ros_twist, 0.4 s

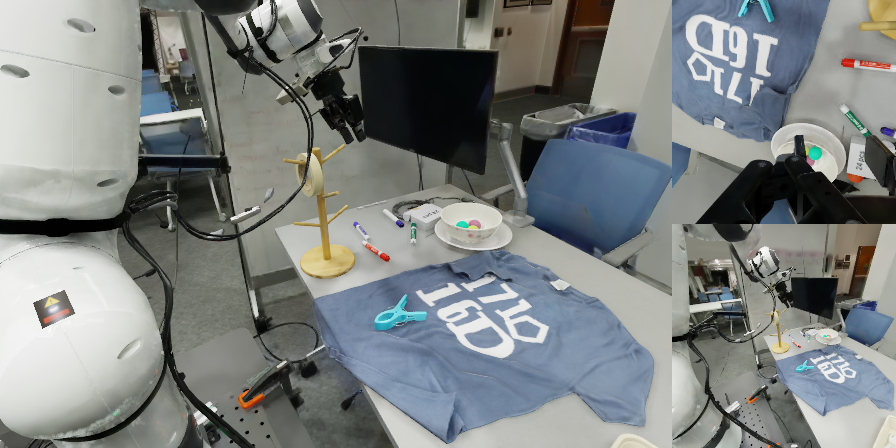R 562 368 382, 32 -26 -91, -2 96 -28, 50. Camera 87 -339 619, 44 76 -48, 84 -53 -7

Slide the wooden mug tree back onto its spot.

twist: {linear: {x: -0.050, y: 0.092, z: 0.035}, angular: {x: 0.26, y: 0.23, z: -0.09}}
gripper: {position: 0.050}
